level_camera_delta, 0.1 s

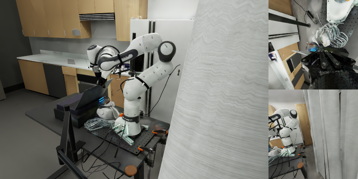R -240 444 1198, 10 93 36, -44 37 -82, 0. Camera 750, 0 37 93, 100 0 0

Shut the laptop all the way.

R462486519503501501499
